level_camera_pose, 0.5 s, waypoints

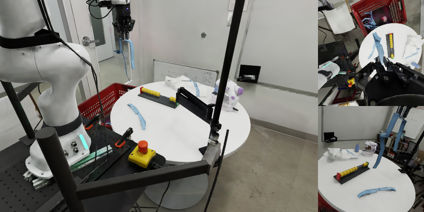R -179 226 1028, -1 100 3, 72 -1 69, 19. Camera 687, 0 54 84, 100 0 0
R455556507499600503572499569019

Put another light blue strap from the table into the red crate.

R455549504500600500568500573000
